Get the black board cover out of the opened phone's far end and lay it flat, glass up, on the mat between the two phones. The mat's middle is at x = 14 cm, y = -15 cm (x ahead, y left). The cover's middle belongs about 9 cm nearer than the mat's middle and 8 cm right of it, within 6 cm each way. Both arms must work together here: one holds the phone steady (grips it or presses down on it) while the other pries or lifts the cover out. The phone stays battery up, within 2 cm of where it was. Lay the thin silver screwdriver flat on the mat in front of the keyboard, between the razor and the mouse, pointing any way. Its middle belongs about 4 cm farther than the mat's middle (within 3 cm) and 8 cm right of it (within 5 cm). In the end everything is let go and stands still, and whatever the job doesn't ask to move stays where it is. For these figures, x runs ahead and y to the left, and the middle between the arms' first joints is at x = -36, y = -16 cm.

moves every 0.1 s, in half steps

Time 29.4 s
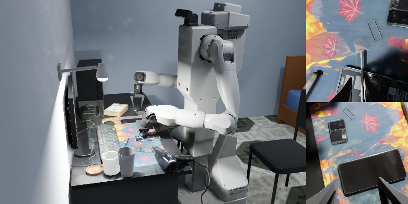C520 R474696749498586450400500504055e562678834 L481717688467584544591516537016e603677633

L504514501
L504514499
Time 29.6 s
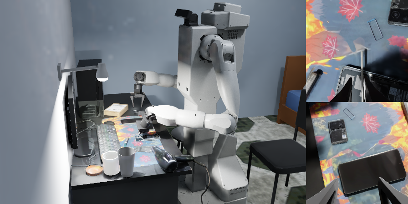C520 R474696749498586450400500504055e562678834 L481718687467584544591516538016e603677634

L504516499
L502516501
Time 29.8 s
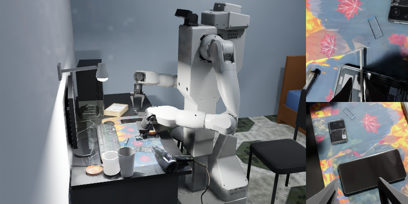C520 R474696749498586450400500504055e562678834 L481720687467584544591516538016e604677634

L501512503
L503512503
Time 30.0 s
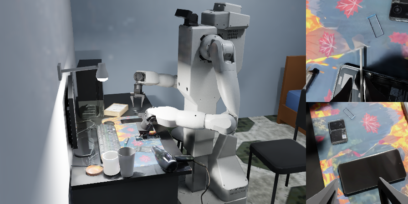C520 R474696749498586450400500504055e562678834 L481720687467584544591516538016e604677634

L501514504
L501514503
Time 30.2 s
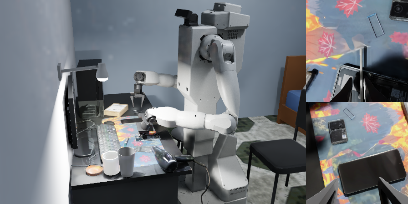C520 R474696749498586450400500504055e562678834 L481721687467584544591516538016e604678634

L503508503
L503504503
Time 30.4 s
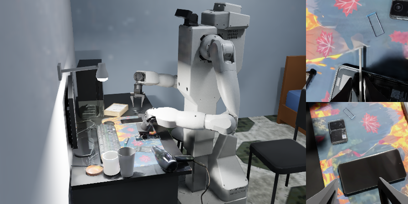C520 R474696749498586450400500504055e562678834 L481722687467584544591516538016e604678634

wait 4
L501502503500500500495
L501502503500500500495
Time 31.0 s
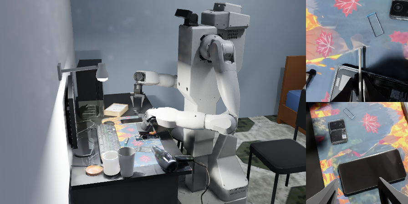C520 R474696749498586450400500504055e562678834 L481722687467584544591516538013e604678635

L500500500500500500494
L501500498500500500495
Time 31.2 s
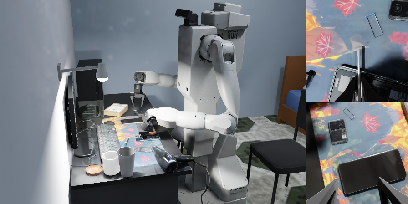C520 R474696749498586450400500504055e562678834 L481722688467584544591517538007e604678635

L500500500500500500495
hold
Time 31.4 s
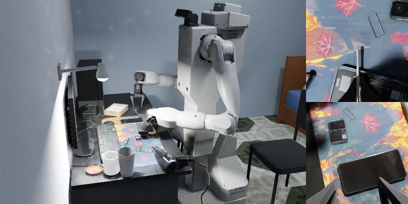C520 R474696749498586450400500504055e562678834 L481722688466584544591517538004e604678635

hold
hold
L501500498500500500506
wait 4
L497468501
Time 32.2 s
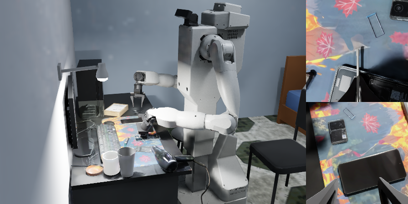C520 R474696749498586450400500504055e562678834 L481722688467584544591517538004e604678635

L495438502
L470442519
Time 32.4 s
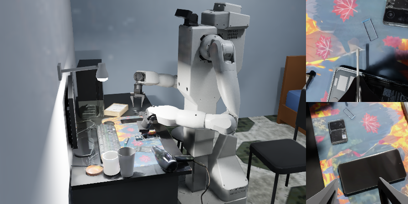C520 R474696749498586450400500504055e562678834 L482717689468584544591515537004e603678634

L440458529499502504500
L431474539
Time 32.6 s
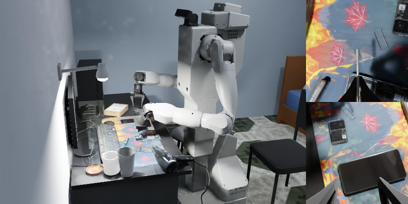C520 R474696749498586450400500504055e562678834 L476714691467584543591517537004e597678635

L433482548502504501500
L431488543
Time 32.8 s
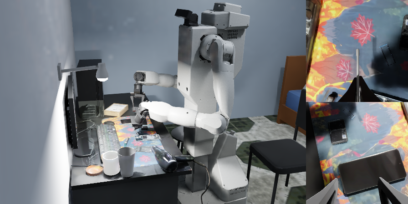C520 R474696749498586450400500504055e562678834 L470714696468584544592516536004e590679638

L430494540
L449492530
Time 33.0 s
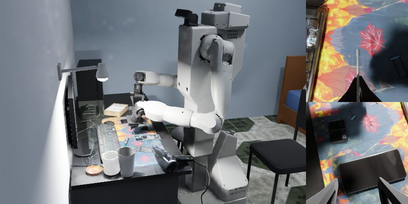C520 R474696749498586450400500504055e562678834 L464714700468584544592516536004e584679641

L450492533501502503500
L443498534
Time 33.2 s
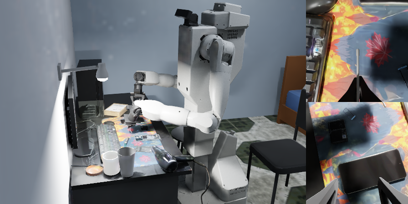C520 R474696749498586450400500504055e562678834 L460714702468584545592516536004e580680644

L437502539500502500500
L452490533
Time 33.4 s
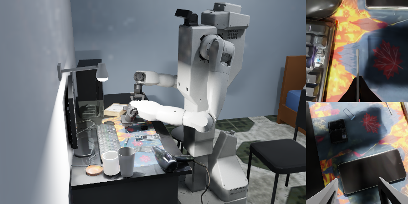C520 R474696749498586450400500504055e562678834 L455716706469584545592515535004e575680647

L462500522
L469514516
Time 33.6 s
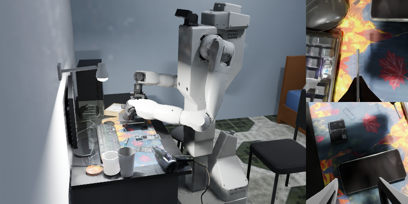C520 R474696749498586450400500504055e562678834 L452715708469583545592516535004e571679649

L474524512
L485514512500502500500
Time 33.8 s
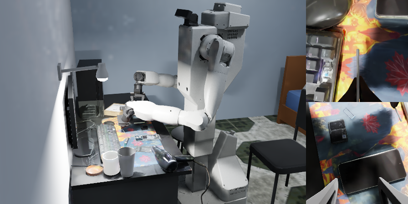C520 R474696749498586450400500504055e562678834 L450718709469584545593515535004e570679651

L493510508
L496512501
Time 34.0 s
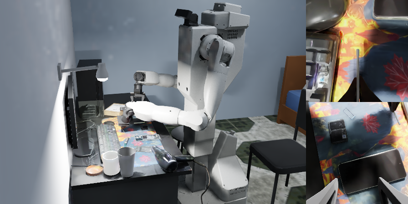C520 R474696749498586450400500504055e562678834 L450719710470584546593515534004e570680652

L494512498
L496512499
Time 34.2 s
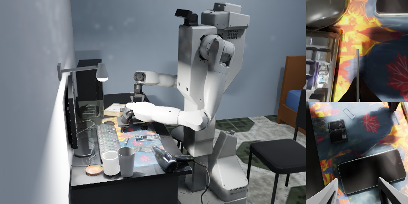C520 R474696749498586450400500504055e562678834 L450721709470584545593515534004e570680652

L496510501
L495510502
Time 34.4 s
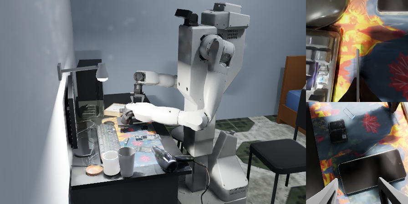C520 R474696749498586450400500504055e562678834 L449722709469584545593516534004e569680652

L497512503
L497506501
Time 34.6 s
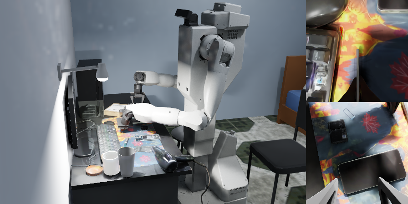C520 R474696749498586450400500504055e562678834 L449723709469584545593516534004e569680653

hold
hold
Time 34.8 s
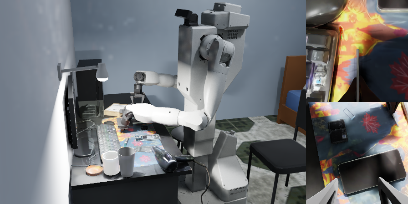C520 R474696749498586450400500504055e562678834 L449723709469584545593516534004e570680653

hold
hold
L499496502499500502514
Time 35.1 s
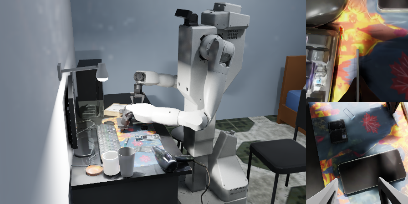C520 R474696749498586450400500504055e562678834 L449723709469584545593516534006e570680653

L499494502499500502514
L499478502500500500509
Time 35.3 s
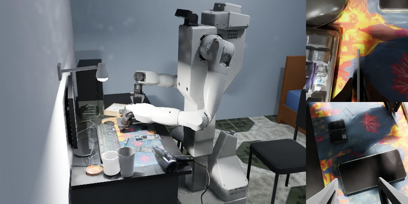C520 R474696749498586450400500504055e562678834 L449723710469584545593516534016e570680653

L500464500
L512440490
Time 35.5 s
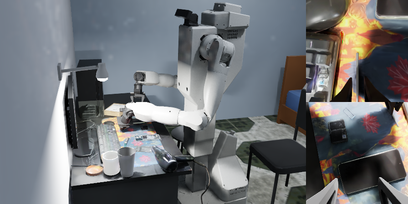C520 R474696749498586450400500504055e562678834 L450719711469583546593516534016e570680652

L524424475
L548428451
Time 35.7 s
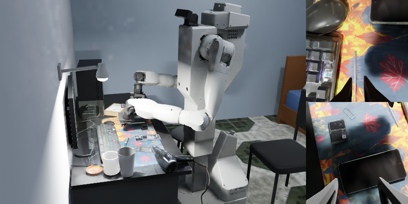C520 R474696749498586450400500504055e562678834 L452711708469583546593517533016e572679648

L560436435
L565452434
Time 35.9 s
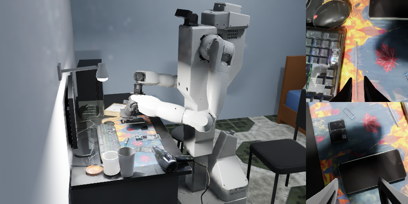C520 R474696749498586450400500504055e562678834 L457703702467583545592518534016e576678642

L564466447
L538484471
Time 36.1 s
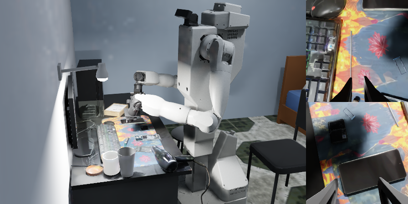C520 R474696749498586450400500504055e562678834 L463701697468583545592517534016e580677637

L516496491
L503498503
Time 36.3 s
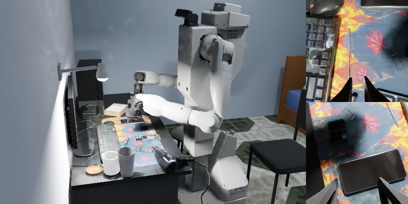C520 R474696749498586450400500504055e562678834 L464701696468584545592517534016e582676636

hold
hold
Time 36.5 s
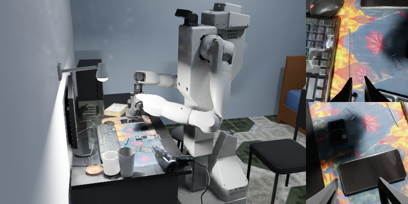C520 R474696749498586450400500504055e562678834 L464701696468584545592517534016e582677636

hold
hold
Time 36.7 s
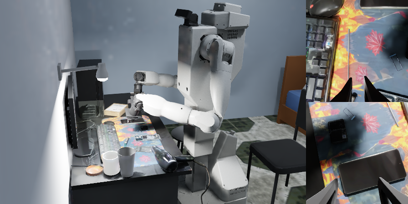C520 R474696749498586450400500504055e562678834 L464701696468584545593517534016e582677636

hold
hold
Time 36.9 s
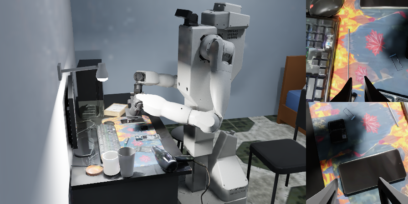C520 R474696749498586450400500504055e562678834 L464701696468584545593517534016e582677636

hold
hold
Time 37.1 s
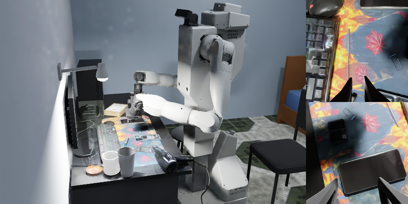C520 R474696749498586450400500504055e562678834 L464701697468584545593517534016e582677636

hold
hold
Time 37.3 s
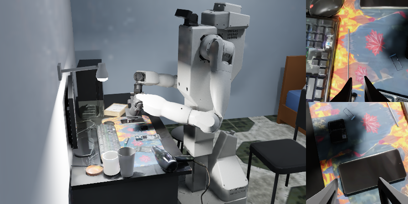C520 R474696749498586450400500504055e562678834 L464701697468584545593517534016e582677636

hold
hold
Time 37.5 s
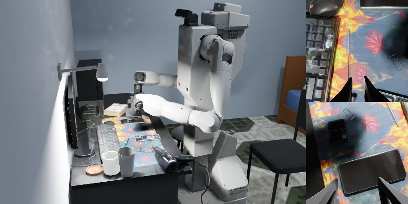C520 R474696749498586450400500504055e562678834 L464701697468584545593517534016e582677636

done
